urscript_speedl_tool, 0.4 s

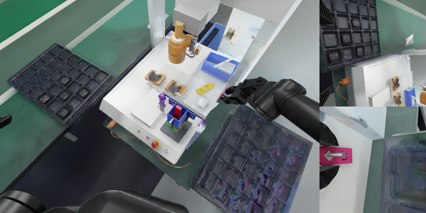R 323 706 403, -24 88 41, -56 22 -80, 33. L -512 507 247, 56 58 59, 73 -1 -69, 94. Camera 711, 0 90 44, 100 0 0

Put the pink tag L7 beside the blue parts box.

speedl(in_tool([0.005, 0.002, 0.008, 0.00, 0.00, 0.00]), a=5) # right
rq_move(194) # right
speedl(in_tool([0.000, 0.000, 0.000, 0.00, 0.00, 0.00]), a=5) # left
rq_move(0) # left
